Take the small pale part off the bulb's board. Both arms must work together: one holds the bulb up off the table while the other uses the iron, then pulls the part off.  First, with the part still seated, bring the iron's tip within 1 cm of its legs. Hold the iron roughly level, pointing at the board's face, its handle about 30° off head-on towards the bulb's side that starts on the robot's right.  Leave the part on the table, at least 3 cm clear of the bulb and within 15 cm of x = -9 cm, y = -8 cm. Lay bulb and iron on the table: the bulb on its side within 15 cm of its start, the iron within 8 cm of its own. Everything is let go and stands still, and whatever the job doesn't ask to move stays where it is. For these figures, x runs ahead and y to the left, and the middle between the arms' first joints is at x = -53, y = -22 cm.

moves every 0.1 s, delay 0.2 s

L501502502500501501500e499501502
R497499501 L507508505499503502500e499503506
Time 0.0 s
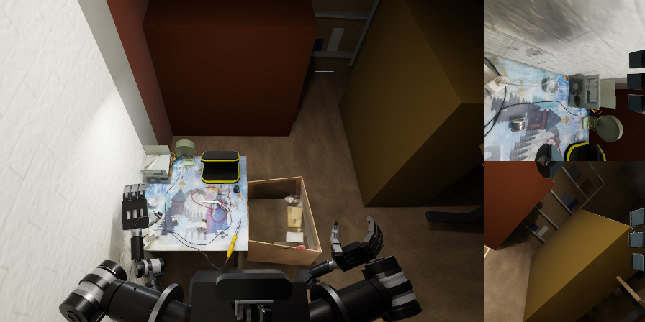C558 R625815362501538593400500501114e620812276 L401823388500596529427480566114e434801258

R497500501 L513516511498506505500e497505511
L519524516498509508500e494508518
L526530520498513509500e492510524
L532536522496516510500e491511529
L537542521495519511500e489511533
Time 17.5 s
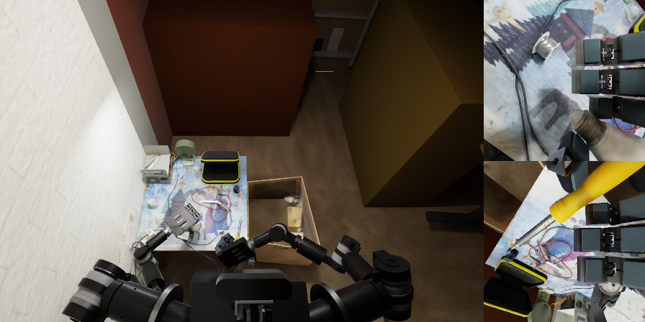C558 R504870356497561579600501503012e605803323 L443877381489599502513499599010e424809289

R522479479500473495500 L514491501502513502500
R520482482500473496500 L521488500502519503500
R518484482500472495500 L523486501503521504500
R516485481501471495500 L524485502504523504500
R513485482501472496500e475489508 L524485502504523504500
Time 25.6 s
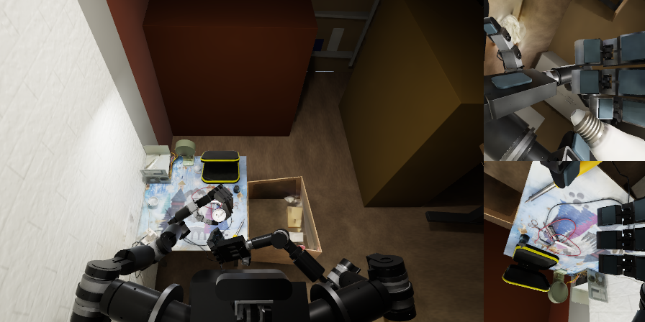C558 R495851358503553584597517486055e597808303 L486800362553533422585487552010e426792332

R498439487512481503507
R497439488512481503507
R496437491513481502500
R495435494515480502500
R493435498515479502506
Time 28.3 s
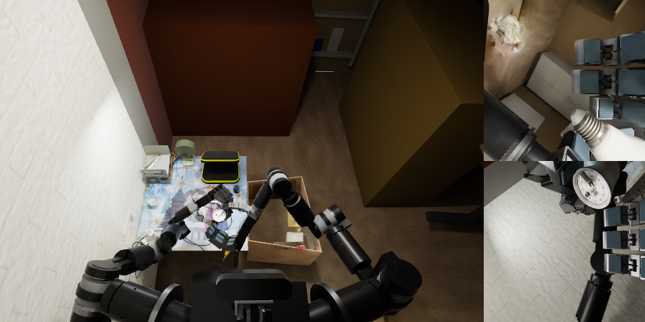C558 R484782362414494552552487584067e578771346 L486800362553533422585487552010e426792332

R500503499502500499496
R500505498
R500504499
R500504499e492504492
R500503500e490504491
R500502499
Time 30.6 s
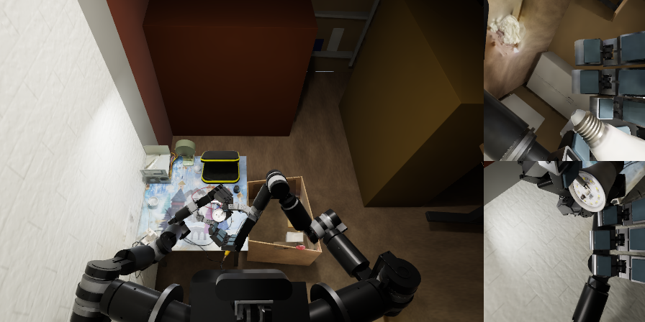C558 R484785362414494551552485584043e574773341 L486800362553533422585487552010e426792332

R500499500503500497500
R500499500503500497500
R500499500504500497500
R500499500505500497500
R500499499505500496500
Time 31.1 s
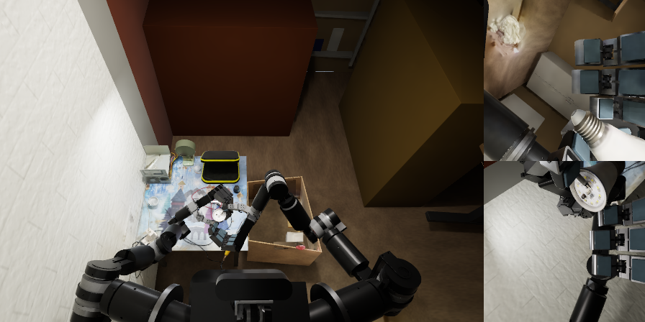C558 R484784362414495551551479583043e572772341 L486800362553533422585486552010e426792332

R499499499505500496500
R499499500505500496500
R500499500505500496500
R500498500505500496500
R500499499505500496500
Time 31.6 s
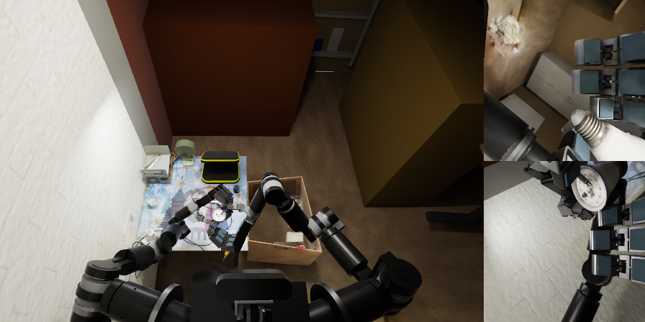C558 R483784362414496551549469581042e570770342 L486800362553533422585486552010e426792332

R500499499505500496500
R500499500504500496500
R499499500504500496500
R499499500502500498500
hold
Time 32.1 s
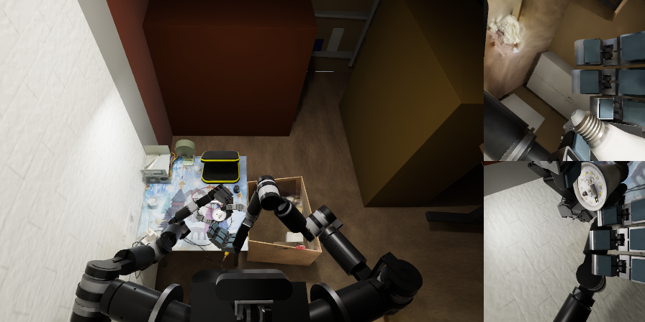C558 R483783361413497550547460579042e568767341 L486800362553533422585486552010e426792332

Re497502496
Re497502496
hold
hold
hold
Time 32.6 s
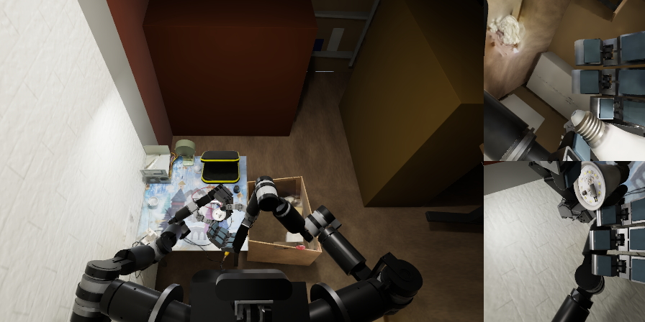C558 R483783361413498550546459578042e567767341 L486800362553533422584486552010e426792332

hold
hold
hold
hold
R500500500500500500509
R500499499500501500509
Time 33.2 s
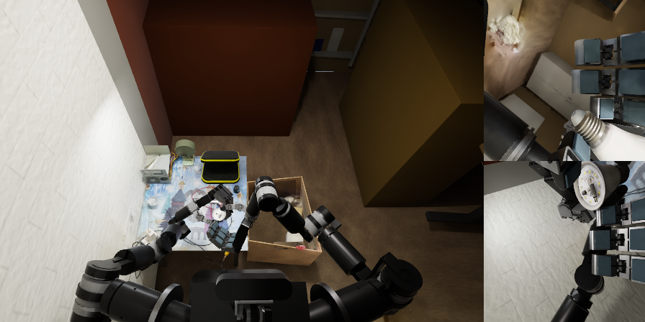C558 R483783361413498550546458578042e566766341 L486800362553533422584486552010e426792332

R499492499500500500516
R498485499500500500515
R506477496
R514471492
R533478487 L498506503500496502500
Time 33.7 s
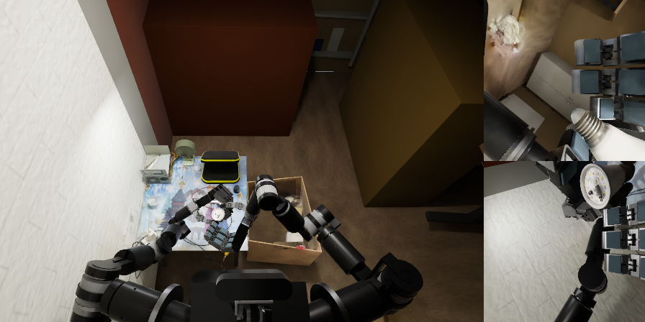C558 R484778361414499551547458578065e566765341 L486800362553533422584486552010e427793331

R549487483e520515507 L496512506500493503500
R543494486e523513510 L492525512501486506500
R532495489 L488534517502480508500
R516497494 L486540517502478510500
R504500498e514498511 L485543518502478511500
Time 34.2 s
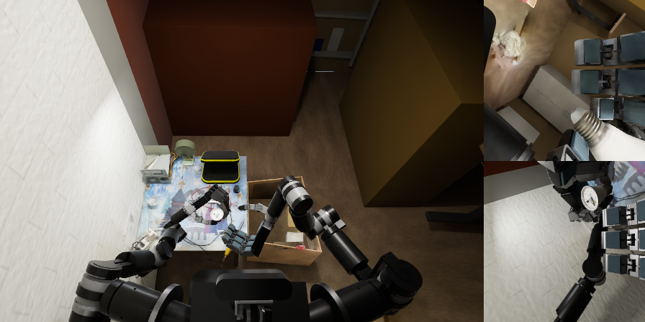C558 R502770355414498551547458578065e571767344 L483808366563538432576491565010e426796326

Re516496514 L486545516501481511500
L486545515500483512500
L485546515501483513500
L484548515501483513500
Re512495510 L485547513501483513500
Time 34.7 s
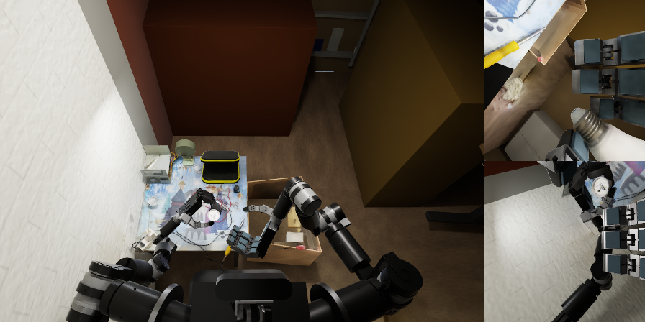C558 R505770354414498551547458578065e576767347 L475834377573558463544502590010e423803316

Re513495511 L486546512501482513500
L486548511501482513500
L486549510501483514500e493505491
L489546506498489514500e494504492
L491545502495494514500
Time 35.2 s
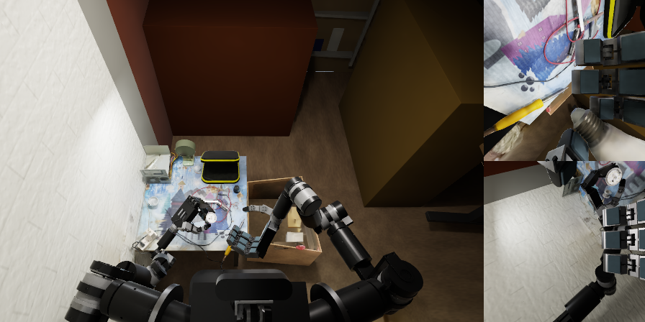C558 R505770354414498551547458578065e578766349 L467861384563577490509506599010e421806311

L492544499494496515500
Re507497506 L493542497494498516500
Re506497505 L494535497499496517500
L495528498503493517500
L496522498506491516500
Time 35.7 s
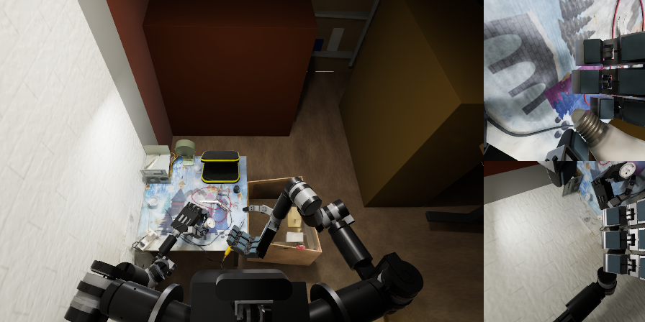C558 R505769354414498551547458578065e579765350 L462884384537592489497513599010e422806307

L496518498508491517500
L497513498504495517500
L498509498499498516500
L497504498493502517500
L497500498488505517500e520494469
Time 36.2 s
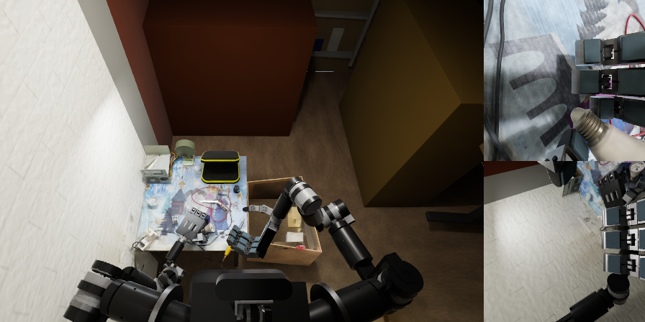C558 R505769354414498551547458578065e579765350 L459892384509600500483501599010e431806298

L496497499490505519500e513495473
L496495500492505520500
L498493500494505519500
L498492501497505519500
L499493501498505518500e499500488
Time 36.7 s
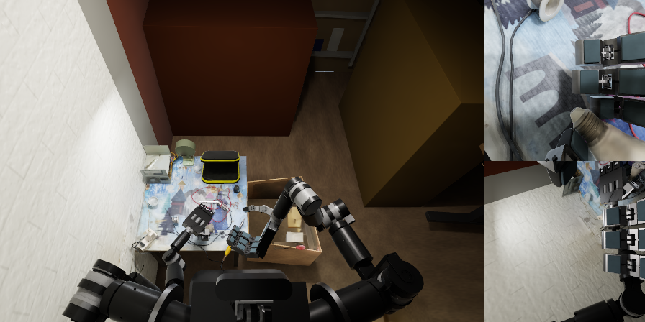C558 R505770354414498551547458578065e580765350 L457891384471594483488514598010e441802286

L499493502498504516500e493503490
L494496502499504509500
L493498502500504501500
L486502504502507491500e461519504
L479505506504510482500e444524512
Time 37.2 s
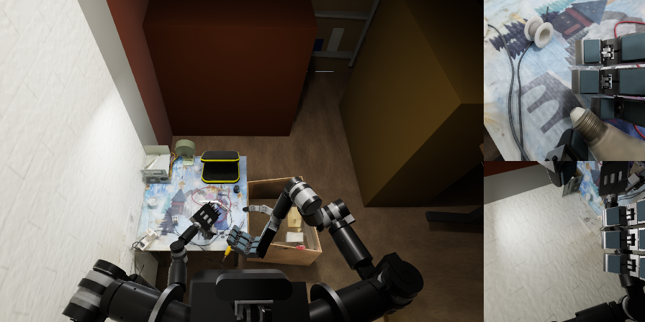C558 R505770354414498551547458578065e580765350 L457888385452586483493515599010e439802283

L474508508507508479500
L479507510508506477500
L486504508506504482500
L490502507505502489500
L496501504502501495500
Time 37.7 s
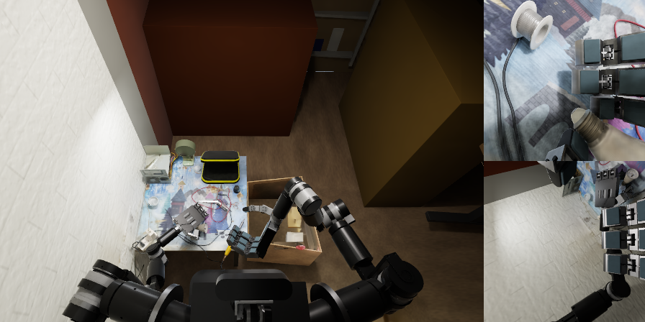C558 R505770354414498551547458578065e580765350 L445892388483599499511503599010e418810294

L499499502
hold
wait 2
L500502500501500503500
L500505501501500505500
L500507501501500505500
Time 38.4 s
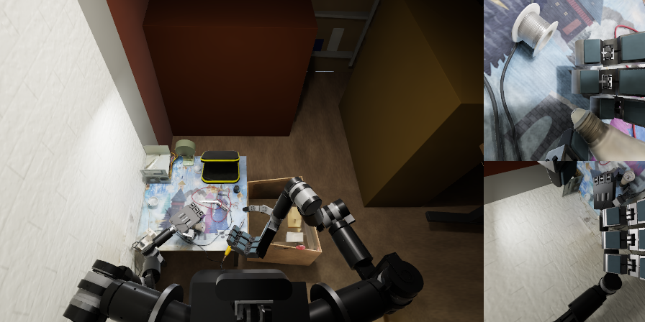C558 R505770354414498551547458578065e580765350 L445892390486599502512500599010e414810299

L500508500501501504500
L501505500500501502510
L501503500500500501510
L500501500500500500515
L500499500500500500515
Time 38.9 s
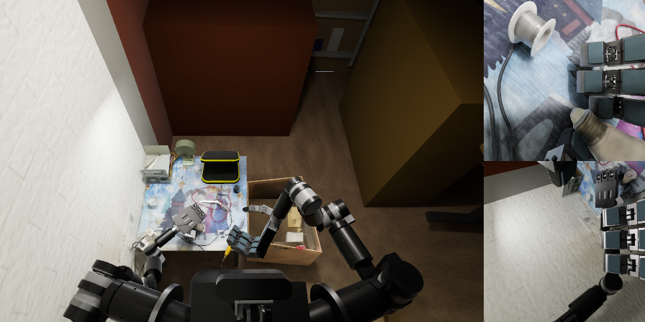C558 R505770354414498551547458578065e580765350 L445895390480598503513499599019e415810299

L499497499500500500516
L500495498500500500511
L499485499500500500509
L499476499500500500505
L494467496
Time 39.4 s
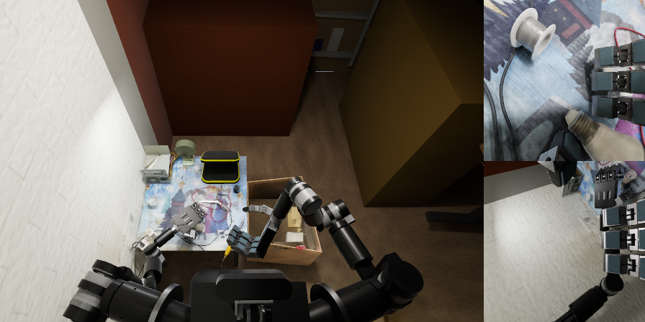C558 R505770354414498551547458578065e580765350 L445891389481598503513500599051e415810296

L488460493
L487465493
L489473494
L494487496
L498498499
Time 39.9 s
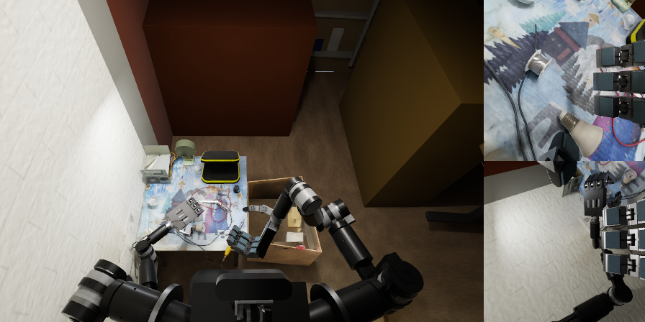C558 R505770354414498551547458578065e580765350 L441873387481598503513499599051e414811285

hold
hold
hold
hold
hold
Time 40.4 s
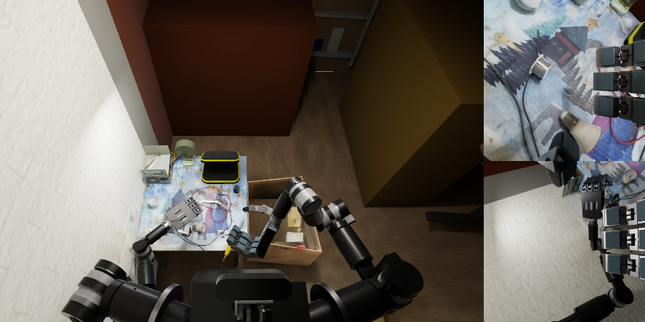C558 R505770354414498551547458578065e580765350 L441872386481598503513499599051e413812283

hold
hold
hold
hold
hold
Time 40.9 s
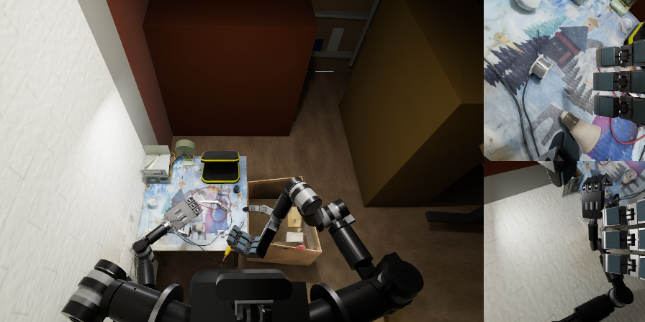C558 R505770354414498551547458578065e580765350 L441872386481598503513499599051e413812283

hold
hold
hold
hold
hold
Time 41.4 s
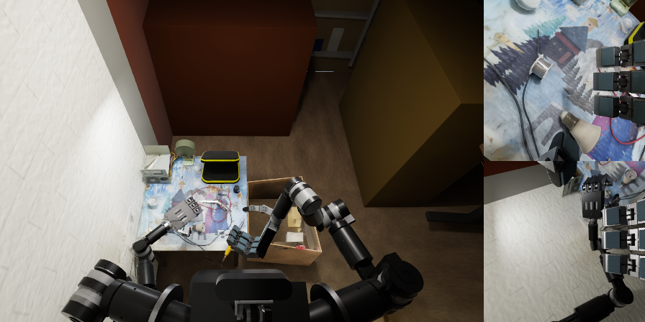C558 R505770354414498551547458578065e580765350 L441872386481598503513499599051e413812283

done
